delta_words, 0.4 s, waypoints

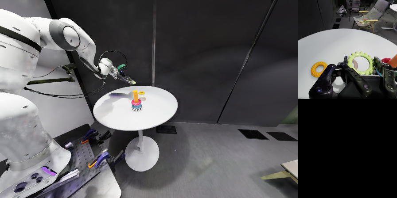R -170 285 870, 86 51 -6, -5 -3 -100, 64. Camera 498, 0 49 87, 100 1 0

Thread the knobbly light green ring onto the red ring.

R right 43 up 15 near 148 tipaway 1 cw 3 tipright 1 close 20
